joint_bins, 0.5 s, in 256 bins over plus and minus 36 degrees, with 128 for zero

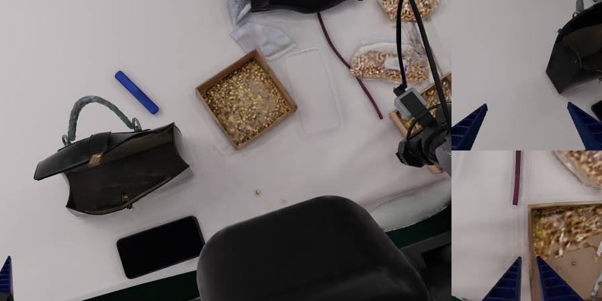R joints 23 -51 -6 -127 -45 76 -89, 209 -391 27, 25 1 -97, 28 -96 6, 21. L joints 53 43 43 -125 109 49 146, 240 408 198, 74 -33 -59, -40 -92 2, 103. Camera 140 18 1096, 15 -5 -99, -32 -95 0

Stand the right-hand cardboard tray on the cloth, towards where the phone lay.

127 128 129 128 130 129 129 1 128 128 128 128 128 128 128 255
